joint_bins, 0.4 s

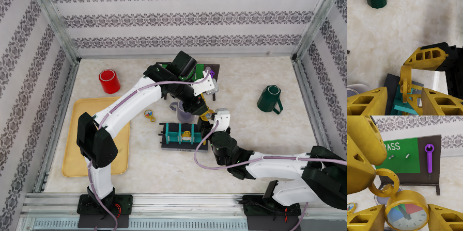R joints 59 74 23 38 46 18, 278 -83 183, 97 19 -15, 17 -97 -16, 40. L joints -42 107 105 -57 28 26, 290 -58 237, 4 -64 -76, -97 -21 12, 33. Camera -185 17 963, 51 3 -86, 1 -100 -3

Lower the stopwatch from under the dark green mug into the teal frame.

128 128 128 128 127 128 76 126 132 129 129 128 128 94
